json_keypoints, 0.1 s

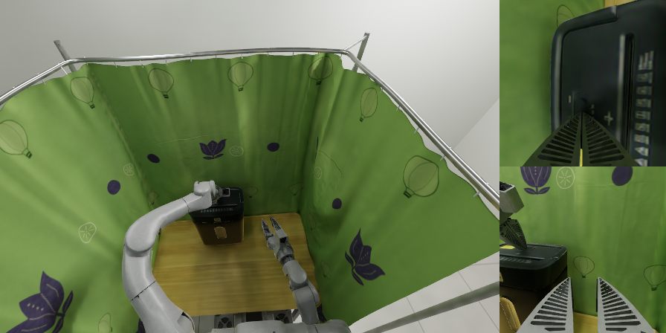R 522 -94 419, 94 24 -24, 24 -97 0, 38. L 701 186 407, 50 0 -87, -87 -1 -50, 0. Camera -51 27 1428, 69 -4 -72, -6 -100 -1
{"right": {"points": [409.2, -122.5, 447.3, 515.2, -65.9, 418.5, 529.3, -122.6, 418.5]}, "left": {"points": [640.8, 185.5, 511.0, 692.2, 185.7, 402.2, 709.5, 185.9, 412.2]}}

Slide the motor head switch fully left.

{"right": {"points": [409.2, -122.7, 447.1, 515.1, -65.6, 418.5, 529.5, -123.3, 418.5]}, "left": {"points": [640.7, 187.6, 510.8, 692.3, 187.6, 402.0, 709.6, 187.7, 412.1]}}
